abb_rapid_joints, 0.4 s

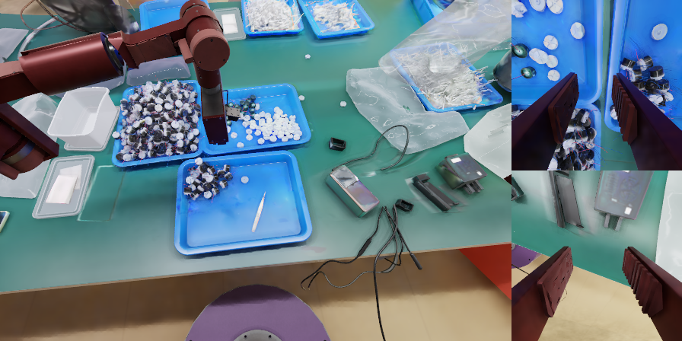R joints 56 21 -39 -98 102 87 -6, 437 -562 155, 0 -1 -100, 50 -87 1, 43. L joints -15 84 -4 -77 -87 93 12, 585 95 101, 1 0 -100, -99 -14 -1, 28. Base. Head 0 60. Camera 185 0 610, 50 1 -87, 0 -100 -1
T_ROB_R: MoveAbsJ [56.3,21.2,-38.6,-97.9,102.4,86.9,-5.6], vmax, fine, tool0;
T_ROB_R: g_MoveTo 42.8;
T_ROB_L: MoveAbsJ [-15.2,83.6,-3.6,-76.7,-86.8,92.8,11.6], vmax, fine, tool0;
T_ROB_L: g_MoveTo 27.5;
Set_base [0.0,0.0,0.0];
Set_head [0.1,60.1];

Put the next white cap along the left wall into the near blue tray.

T_ROB_R: g_MoveTo 41.9;
T_ROB_L: MoveAbsJ [-15.4,81.9,-2.8,-66.8,-86.8,91.3,22.7], vmax, fine, tool0;
T_ROB_L: g_MoveTo 26.1;
